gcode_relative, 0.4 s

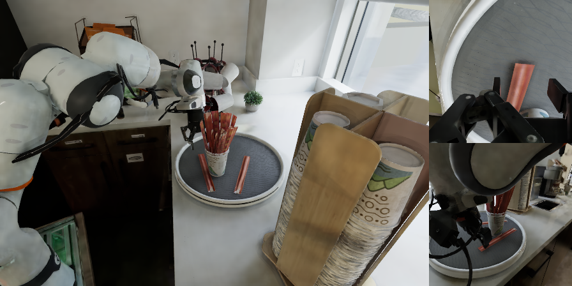R 606 190 70, -10 -32 -94, 97 -24 -2, 55. Camera 251 -504 633, 43 70 -57, 85 -53 0

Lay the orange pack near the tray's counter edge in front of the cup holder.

G91 G1 X9.3 Y-2.1 Z-7.7 A-0.2 B-0.2 C-2.6 S55.0
